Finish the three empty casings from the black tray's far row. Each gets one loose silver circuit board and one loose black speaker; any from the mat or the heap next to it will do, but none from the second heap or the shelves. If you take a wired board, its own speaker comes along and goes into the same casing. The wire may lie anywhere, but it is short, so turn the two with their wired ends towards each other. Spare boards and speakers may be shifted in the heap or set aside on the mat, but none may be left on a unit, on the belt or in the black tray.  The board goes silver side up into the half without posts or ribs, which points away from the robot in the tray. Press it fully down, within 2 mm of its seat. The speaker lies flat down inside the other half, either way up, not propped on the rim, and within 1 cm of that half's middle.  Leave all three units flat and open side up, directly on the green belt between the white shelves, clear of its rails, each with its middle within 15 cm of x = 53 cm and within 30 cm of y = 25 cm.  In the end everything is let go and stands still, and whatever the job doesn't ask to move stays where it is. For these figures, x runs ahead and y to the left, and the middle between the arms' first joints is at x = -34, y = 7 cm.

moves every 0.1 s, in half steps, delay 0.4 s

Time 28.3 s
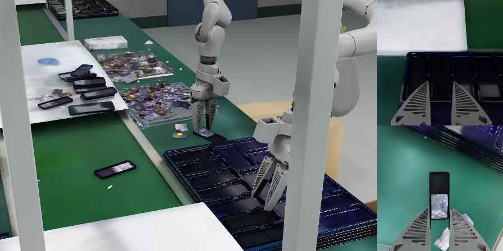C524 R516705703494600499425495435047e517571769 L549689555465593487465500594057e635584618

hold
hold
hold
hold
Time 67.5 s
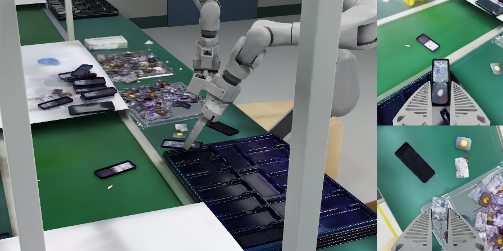C524 R518693746494600504400494503039e514563806 L502688638451587509520501598048e618582617

R507500483500482500490 L485496462502488501490e493516502
R507500483501482498490 L495514464501488496490
R509500478501476498490 L487508446501482498490
R508500473501474498490e500488472 L476498430500478500490
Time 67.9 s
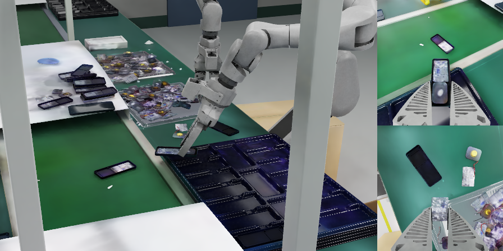C524 R520693742495600503401496489039e513565803 L497687627450586504509501600048e616583618

R507500483500484500490e502484479 L483496461503488499490
R504498480498484499490 L482494463503488499490
R504498474498476499490 L479496449502484501490
R507500471498474499490 L476498435502480501490
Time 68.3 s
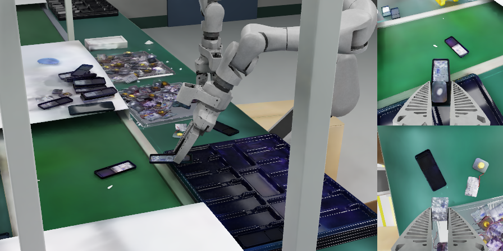C524 R522693738496600502403497475039e513565799 L494688616450587498497501600048e613585618

R506498479500484500490 L481496460502486501490
R505502476500482500490 L478494457500486500490
R504504467498476499490 L476496446500484500490
R510506463497474497490 L472496433500480500490
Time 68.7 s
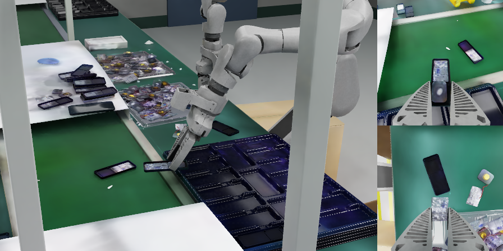C524 R523694734497600502408498461039e513563795 L491688605451587493486500599048e609585619

R504506478498484499490 L481496460502488501490
R507522471500484500490 L477512470502490501490
R510540457500480500490 L474532462502488501490
R518548453499478497490 L469536458502488501490
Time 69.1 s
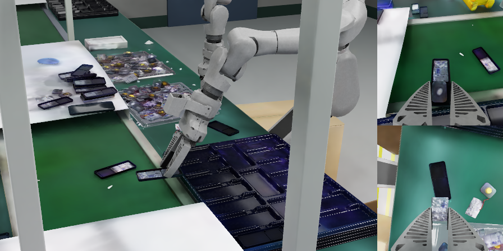C524 R525694729499600501415499448039e513563790 L486688594452587487474501597048e602586621

R515532473499486497490 L476518480501494503490
R508514490 L480518496
R501504496 L487528501
L490536503
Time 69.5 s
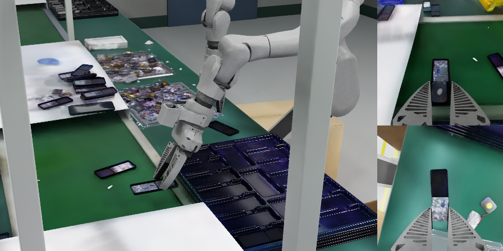C524 R527699722499600500422499438039e514565785 L483693584454587483466501594048e595586624

L490528505
L492522503
L492518503
L494514504
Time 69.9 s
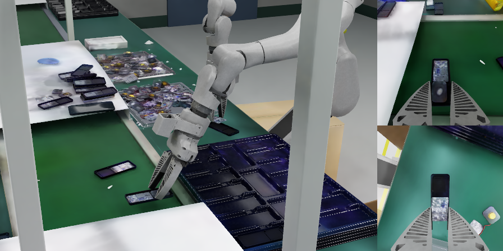C524 R528702720500600500424500435039e514567782 L480698582453586482464500593048e589588628

L494508504
L497508503
L497510503
L497510503
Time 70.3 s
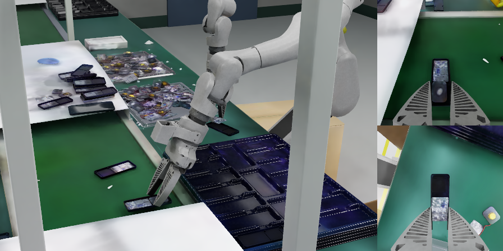C524 R528702720500600500424500434039e514567782 L479703582453586482464500593048e585589630

L499510504
L499506504
L499502504
hold
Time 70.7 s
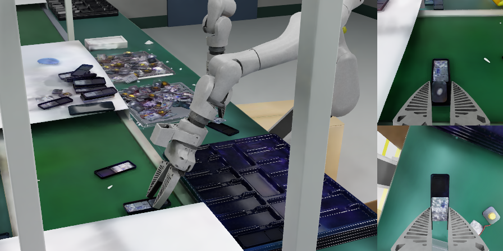C524 R528702720500600500424500434039e514567782 L479705582453586482464500593048e584590631

hold
hold
hold
hold
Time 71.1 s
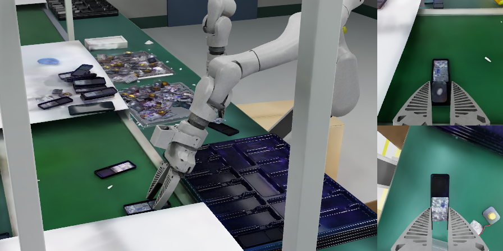C524 R528702720500600500424500434039e514567781 L479706582453586482464500593048e583591632

hold
R501512498503500508490 L500500500500500500514
R504524495508500514490 L500500500500500500506
R508522501507500509490 L503470499
R505516504 L506440496
R501508503 L508436495
R499504502 L521440489501498498500
R499502504 L532438484
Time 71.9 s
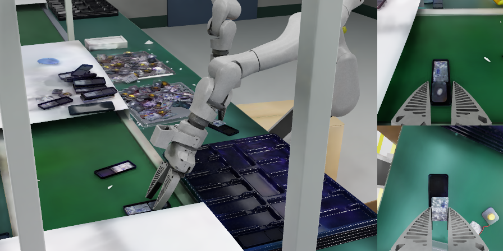C524 R528704718495600502425497434039e515570777 L479705582453586482465500594055e584590631

R499502504 L536438480501500496500
R499502504 L550462470
R499500504 L561484466503500497500
R500500504 L571498461
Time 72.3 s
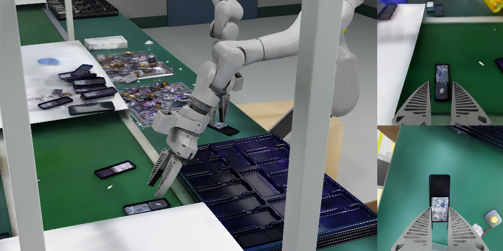C524 R529706718494600503425497434039e515571775 L481693581453587482464500593054e590586627

L549502474
L551504473500498496500
L561504470
L573504460502500494500
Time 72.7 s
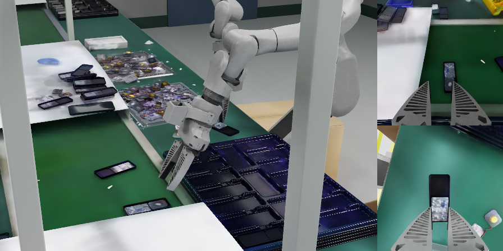C524 R529706718494600503425497434039e515571775 L490686575454587483465500594054e597582622

L552504471
L548498471
L558498467501498496500
L570502457
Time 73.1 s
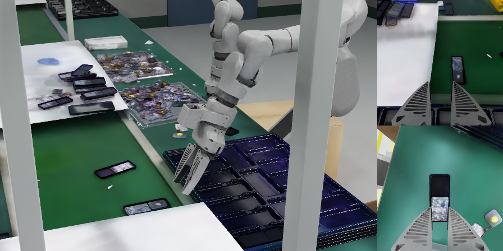C524 R529706719494600503425497434039e515571775 L500687569456588484465500594054e604581620

L545500472
L546498471501500498500
L555500470
L566496457500498496500
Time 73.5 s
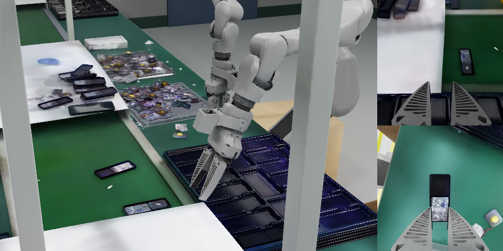C524 R529706719494600503425497434039e515571775 L511687563458589484464499593054e609579619

L544498470
L542496474
L557498469501500498500
L568498458501500496500
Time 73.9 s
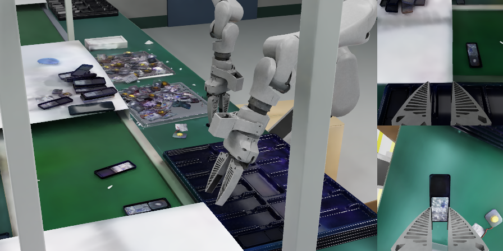C524 R529706719494600503425497434039e515571775 L521687558460590485465499593054e614578618

L544498470
L539494470e515504499
L554498467501500498500e520506499
L572510464
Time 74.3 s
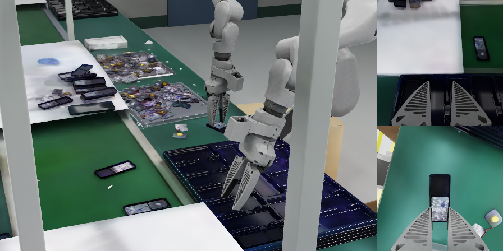C524 R529706719494600503425497434039e515571775 L531687552462591486465500594054e618576617

L548506476
L537504478
L536506480501498498500
L536506480
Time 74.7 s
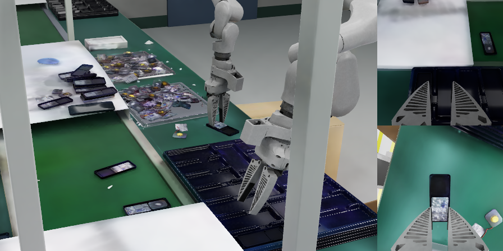C524 R529706719494600503425497434039e515571775 L541686546463592486465500594054e620577617

L526504482
L520502486
L518502488
L516502491501500498500
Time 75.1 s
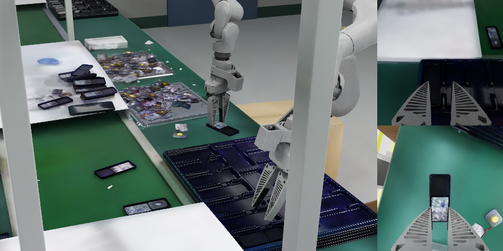C524 R529706719494600503425497434039e515571775 L549688541464592486464500593054e622577617

L514502492
L507500494
L507500492
L509502493
